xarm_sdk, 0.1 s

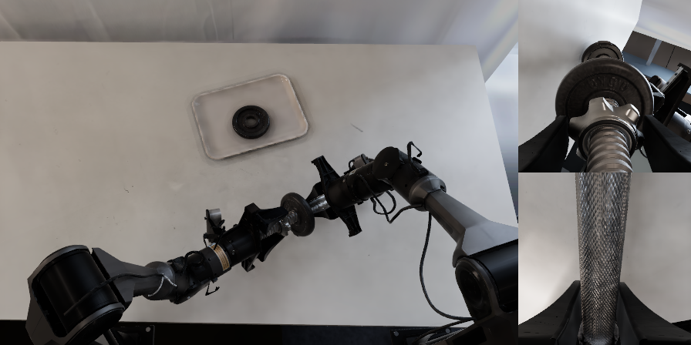R 280 -83 100, -1 53 -85, -85 -45 -27, 25. L 232 -7 129, 53 -78 -33, 45 -7 89, 55. Camera -14 21 930, 41 1 -91, 1 -100 -1
right.set_servo_cartesian([280.3, -83.0, 99.9, -162.3, 27.2, -54.0])
right.set_gripper_position(209)
left.set_servo_cartesian([232.1, -7.0, 128.9, 110.2, 18.6, 40.8])
left.set_gripper_position(470)

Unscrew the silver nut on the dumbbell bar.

right.set_servo_cartesian([280.1, -83.0, 99.9, -162.3, 27.2, -53.9])
right.set_gripper_position(0)
left.set_servo_cartesian([231.2, -7.0, 127.8, 110.5, 17.9, 40.4])
left.set_gripper_position(594)
